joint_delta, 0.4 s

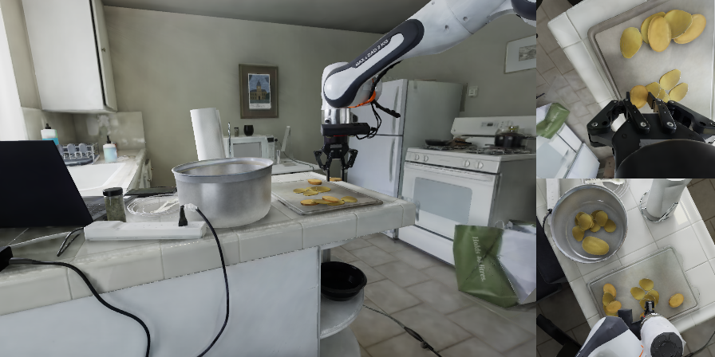R joints -3 25 -6 -95 1 120 39, 663 -96 53, 0 -1 -100, 75 66 -1, 42. Camera 219 692 243, 67 -71 -21, -73 -68 -3

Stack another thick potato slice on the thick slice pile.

R462600529663484449291490
